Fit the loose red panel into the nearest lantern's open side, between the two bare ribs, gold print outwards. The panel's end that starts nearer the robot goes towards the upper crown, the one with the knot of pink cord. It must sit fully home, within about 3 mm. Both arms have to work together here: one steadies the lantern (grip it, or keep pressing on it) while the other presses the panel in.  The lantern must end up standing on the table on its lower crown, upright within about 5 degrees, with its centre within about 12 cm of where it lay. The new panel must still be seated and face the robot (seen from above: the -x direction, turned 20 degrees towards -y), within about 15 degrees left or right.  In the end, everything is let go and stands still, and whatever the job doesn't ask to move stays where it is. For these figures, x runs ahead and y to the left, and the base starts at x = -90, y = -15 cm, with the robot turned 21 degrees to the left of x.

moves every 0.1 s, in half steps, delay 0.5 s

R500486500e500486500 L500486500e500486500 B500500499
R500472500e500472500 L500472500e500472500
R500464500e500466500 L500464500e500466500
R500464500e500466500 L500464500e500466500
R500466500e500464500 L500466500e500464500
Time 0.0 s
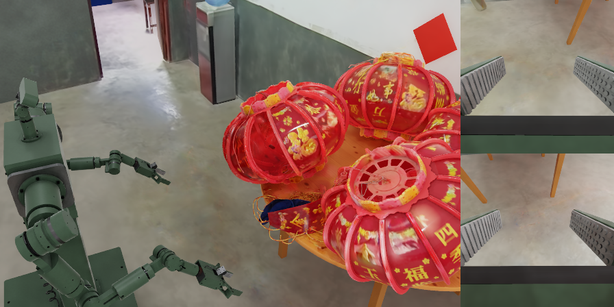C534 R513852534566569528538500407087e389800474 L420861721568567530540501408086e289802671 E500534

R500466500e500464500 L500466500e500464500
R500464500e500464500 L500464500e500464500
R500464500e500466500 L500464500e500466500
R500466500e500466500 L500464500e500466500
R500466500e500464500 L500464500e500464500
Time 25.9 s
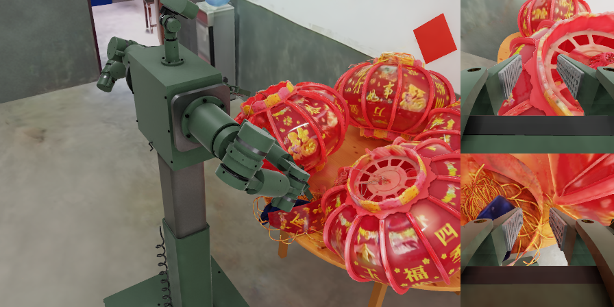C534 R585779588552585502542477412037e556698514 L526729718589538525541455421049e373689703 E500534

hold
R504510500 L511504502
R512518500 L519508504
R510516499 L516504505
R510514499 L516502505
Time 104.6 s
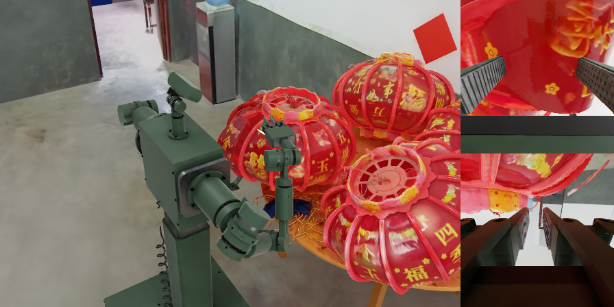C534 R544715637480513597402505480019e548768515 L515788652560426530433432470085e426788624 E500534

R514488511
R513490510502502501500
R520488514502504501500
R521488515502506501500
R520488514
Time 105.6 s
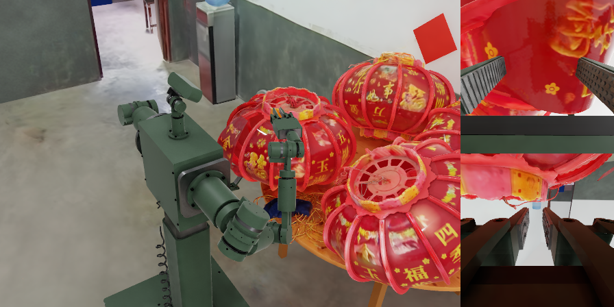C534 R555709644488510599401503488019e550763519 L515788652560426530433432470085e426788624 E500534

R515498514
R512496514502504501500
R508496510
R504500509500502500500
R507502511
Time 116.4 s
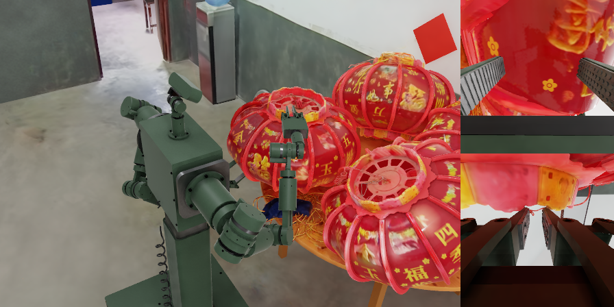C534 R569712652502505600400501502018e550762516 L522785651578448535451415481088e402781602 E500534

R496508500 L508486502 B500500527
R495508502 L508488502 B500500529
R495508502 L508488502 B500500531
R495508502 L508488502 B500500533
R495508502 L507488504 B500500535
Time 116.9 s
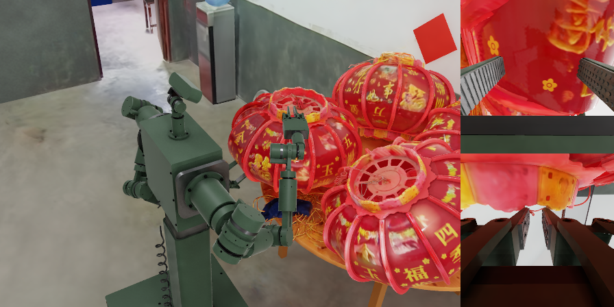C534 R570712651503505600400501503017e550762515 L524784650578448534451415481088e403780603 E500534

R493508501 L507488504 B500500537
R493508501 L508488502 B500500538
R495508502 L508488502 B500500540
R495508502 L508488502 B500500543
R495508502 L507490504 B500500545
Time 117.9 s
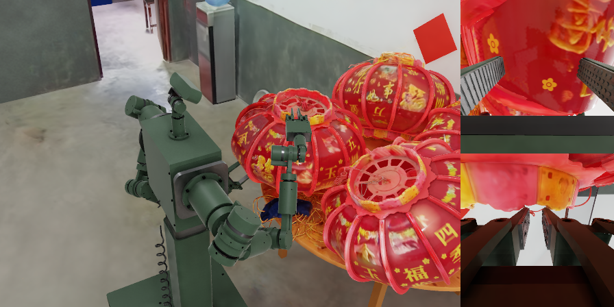C534 R574712647507505600400501507017e549762511 L527784648579448531450415483088e405780604 E500534

R495508502 L508490502 B500500554
R495508502 L508488502 B500500555
R495508502 L508490502 B500500557
R495508502 L508490502 B500500559
R495508502 L508490502 B500500561
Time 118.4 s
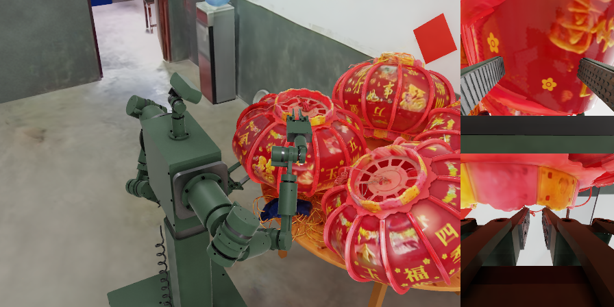C534 R575712645508505600400501508017e548762510 L528784647580448530450415484088e405780605 E500534

R495506502 L508488502 B500500563
R495506502 L508490502 B500500564
R495508502 L508490502 B500500566
R495508502 L508490502 B500500568
R495506502 L508488501 B500500570
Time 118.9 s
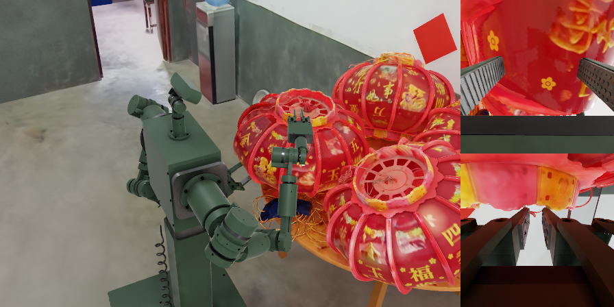C534 R576712643509505599400501509017e547762509 L530784646580448529450415485088e406780606 E500534

R495506502 L506490501 B500500572
R495508502 L509488500 B500500574
R495508502 L509490500 B500500577
R495506502 L508488501 B500500578
R495506502 L508488501 B500500580
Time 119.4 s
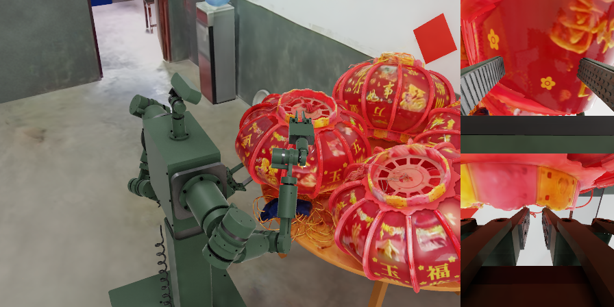C534 R578712641511505599401501511017e547763507 L531784645581448528449415486088e407780607 E500534

R497506503 L509488499 B500500581
R497506503 L509488499 B500500582
R495506502 L508490501 B500500582
R495508502 L508490501 B500500583
R495508502 L509490499 B500500585
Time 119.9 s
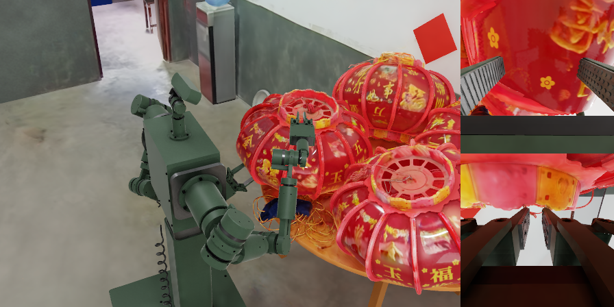C534 R579712640512505599401501512017e546762506 L532784644581448527449415486088e408780607 E500534

R495506502 L509490499 B500500586
R495506502 L508488501 B500500588
R495506502 L508488501 B500500590
R495506502 L508488501 B500500592
R495506502 L508490501 B500500595
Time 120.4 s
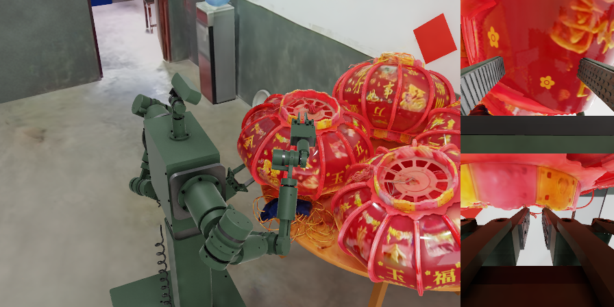C534 R580712638513505599401501513017e546762505 L533784643581448526449415487088e409780607 E500534

R495506502 L509488499 B500500597
R495506502 L506488500 B500500599
R495506502 L508488501 B500500601
R495506502 L508490501 B500500603
R495506502 L507490498 B500500604
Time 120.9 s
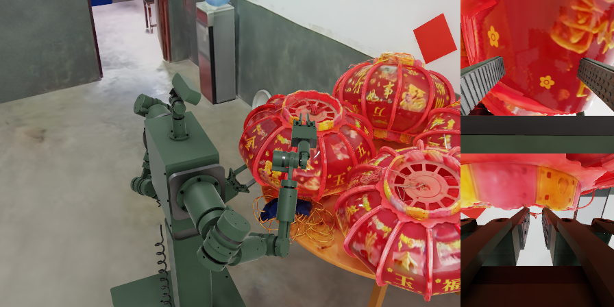C534 R582712636515505599401501515017e545762503 L535784641582448524449415488088e410780608 E500534

R495506502 L507488498 B500500605
R495506502 L508490501 B500500605
R495506502 L508490501 B500500605
R495506502 L506490500 B500500604
R495506502 L504490500 B500500604
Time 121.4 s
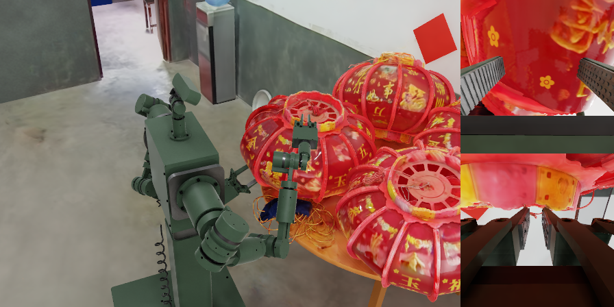C534 R583712634516505599401501516017e544762502 L536784640582448524449415488088e410780609 E500534

R495506502 L503492499 B500500605
R495506502 L500494500 B500500605
R495506502 L500494500 B500500606
R495506502 L498496499 B500500606
R495506502 L498498499e492500505 B500500608
R495508502 Le491502507 B500500609
R497508503 B500500610
R497506503 B500500612
R496506500 B500500613
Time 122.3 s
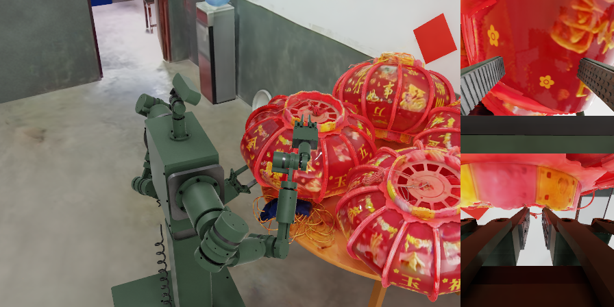C534 R583712634517505598401501517017e544762501 L536784640582448523449415489088e410780609 E500534

R496506501 B500500614
R497506503 B500500615
R497506503 B500500617
R497506503 B500500618
R497506503 B500500619
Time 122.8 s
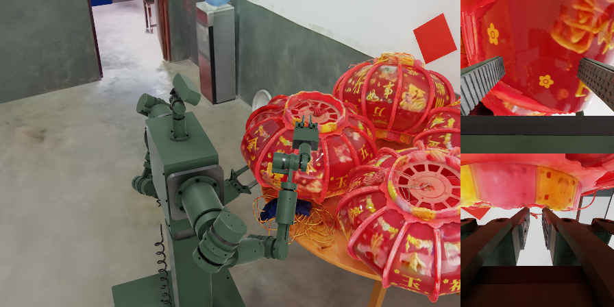C534 R584712632518505598402501518017e543763500 L537784638582447522448415489088e410781610 E500534

R496506501 B500500619
R496506501 B500500620
R497506503 B500500620
R497506503 B500500620
R497506503 B500500621
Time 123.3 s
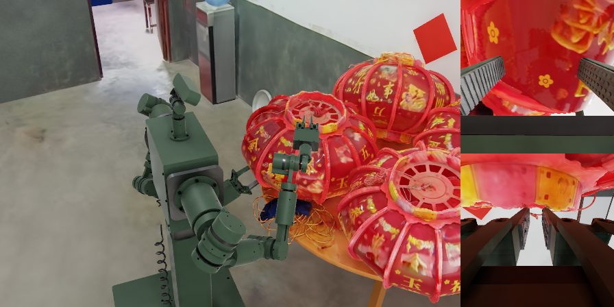C534 R584713631519505598402501519017e543763500 L538784638582447521448415489088e411781611 E500534

R496506505 L501498503 B500500621
R495506507 L501498504 B500500622
R497506514 L501498509501496498500 B500500623
R498506518 L502498511502494494500 B500500624
R498506518 L502498511502494494500 B500500625
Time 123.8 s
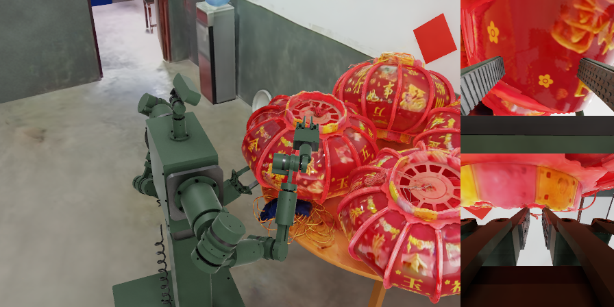C534 R585713631519505598402501519017e543762500 L538784638582447521448415490088e412781611 E500534

R500506519 L504500514501494496500 B500500625
R501506515 L502500511 B500500626
R500506513 L503500510501496496500 B500500627
R499506515 L501500509501496496500 B500500629
R502506513 L503500509501496498500 B500500629
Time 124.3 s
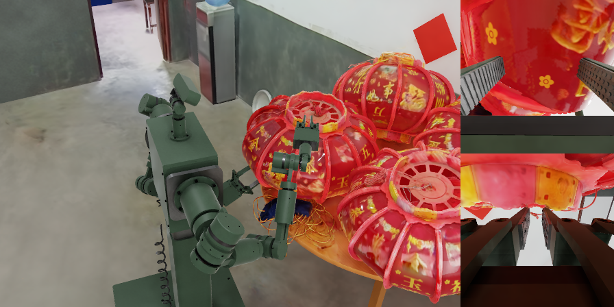C534 R585712633519505598402501519017e542761500 L539784639580444522445417488088e415782612 E500534

R500506513 L501502509501496498500e519498494 B500500629
R499506508 L501500504e516496491 B500500624
R502506507e510494495 L500500506501496498500 B500500615
R502504507e510492495 L502502507 B500500599
R500500500500500500500 L500500500 B500500500
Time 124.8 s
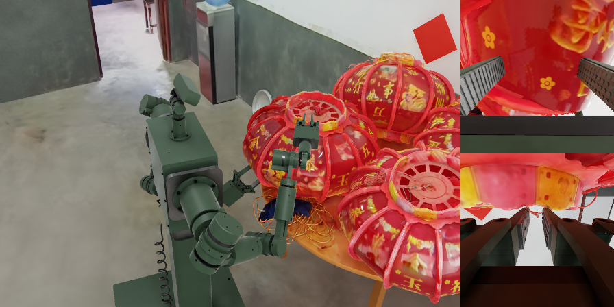C534 R585712637519505598402501519018e543759504 L539784641577441524443419486088e418783613 E500534

R500500500500500500500 L500500500 B500500500
R502488496 B500500478
R501494498 B500500463
B500500455
B500500455
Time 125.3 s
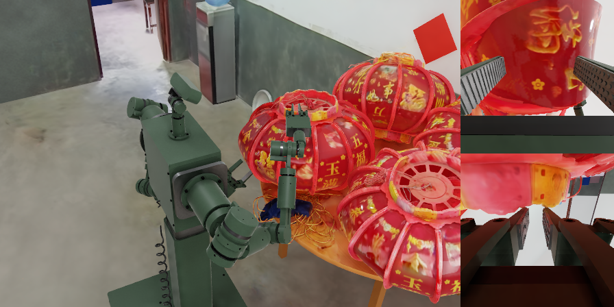C534 R569711659502505600400503502019e548758516 L522784656570440538445420474086e413783608 E500534

B500500463
B500500475
B500500487
B500500494
hold
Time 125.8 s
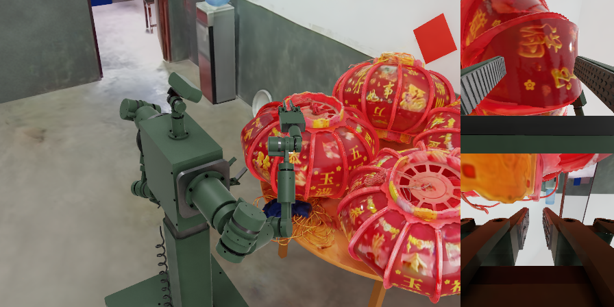C534 R570710657504504600400503504019e549758519 L524784655571440537445420475086e412783607 E500534

hold
hold
hold
hold
hold
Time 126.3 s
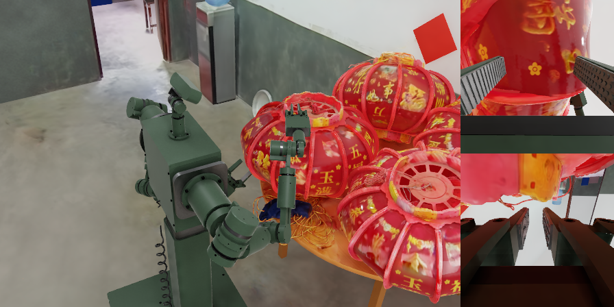C534 R574710653507504600400503507019e548758515 L527784652572440535445420477086e414784610 E500534

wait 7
L501502503501504498500
L501504503501508498500
L505504507501512498500
L508504511499516497500
L508502511501514498500
L507502508501510498500e512506517
L507502508501510498500e516504512
L509500509501510498500
L507500508501510498500
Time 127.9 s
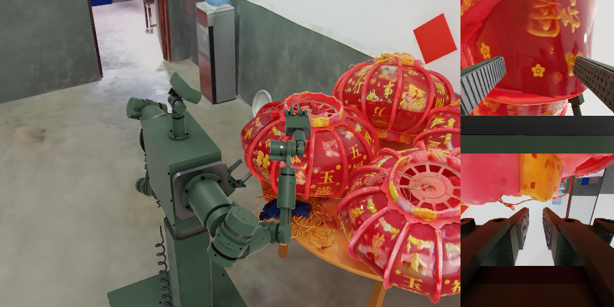C534 R574710653507504600400503507019e548758515 L528785654574439527441421483086e414786614 E500534

L505500507501508498500
L503500504
L504500502500504500500
L505500503500506500500e513500502
L505498504501506498500e516500503
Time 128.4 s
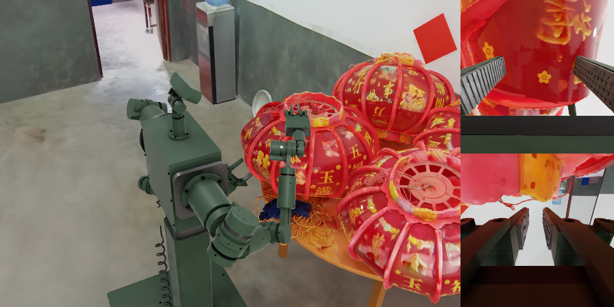C534 R574710653507504600400503507019e548758515 L530786656575438520439422487086e415788619 E500534

L505498507499504497500
L505500504498504499500
L504498502500504500500
L504498502501504498500
L505500504
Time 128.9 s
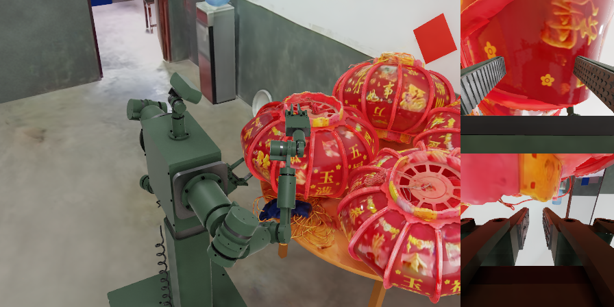C534 R574710653507504600400503507019e548758515 L531786657576437516437423491086e417789623 E500534

L505500504500504500500
hold
L502498501
L504498502501504498500
L504498502
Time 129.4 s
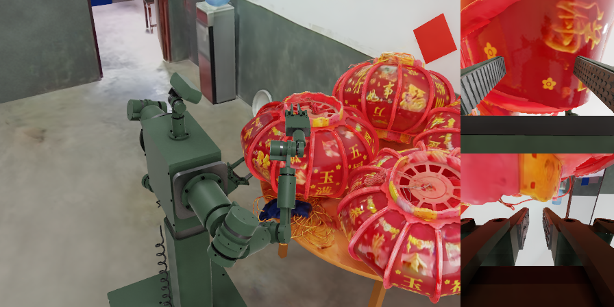C534 R574710653507504600400503507019e548758515 L532786658576436514437423493086e418790625 E500534

L505498503e507498499
L505498503500504500500e505498498
L505496504
L501498503
hold
